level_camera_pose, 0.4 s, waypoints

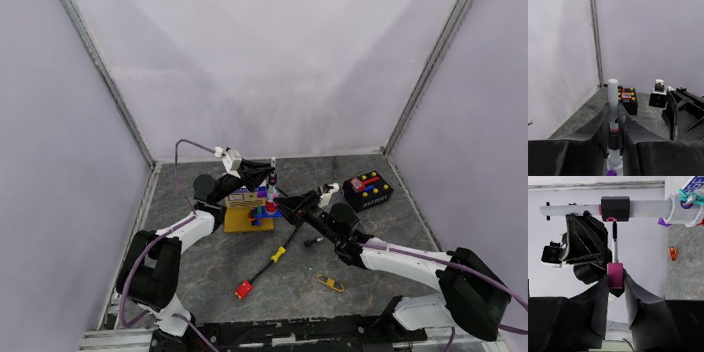R 38 613 429, -72 -3 69, -4 100 0, 19. L 8 548 512, 85 -35 39, 42 2 -91, 12. Camera 893, -1 76 66, 100 2 0
R509653357428497569496600500019 L502637378585465539542502409012

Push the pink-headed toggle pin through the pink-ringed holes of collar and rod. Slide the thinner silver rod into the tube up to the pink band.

R509653358429497570496600500000 L502637378585465539542502409000
